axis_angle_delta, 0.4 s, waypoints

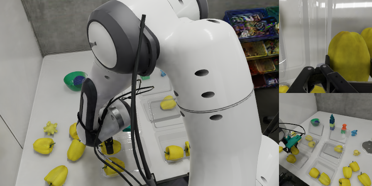R 419 209 96, 0 -1 -100, -100 3 0, 64. Camera -112 214 860, 73 -19 -66, -26 -97 0

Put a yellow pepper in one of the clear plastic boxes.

position: 0.1 0.4 -3.0; rotation: 0.91 0.31 -0.27 0.4; gripper: 3.5
